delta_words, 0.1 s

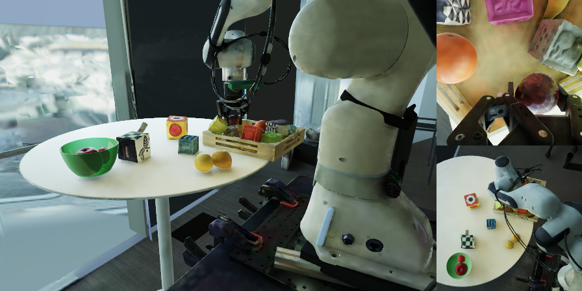R 60 258 1089, 0 100 0, -92 0 -39, 55. Camera 325, 0 31 95, 100 0 0

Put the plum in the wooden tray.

R right 1 down 19 near 1 tipaway 0 close 40
